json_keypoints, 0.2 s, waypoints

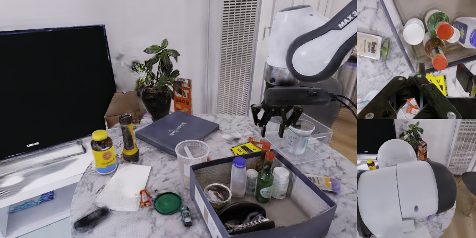R 520 -35 223, 3 -6 -100, 76 65 -2, 48. Camera 261 595 596, 65 -61 -45, -70 -72 -3
{"arm": {"points": [516.9, -26.9, 342.4, 494.5, -56.5, 223.3, 546.2, -12.6, 222.0]}}

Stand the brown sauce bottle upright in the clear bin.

{"arm": {"points": [525.7, -22.6, 335.1, 505.3, -52.2, 215.6, 558.3, -8.7, 215.5]}}
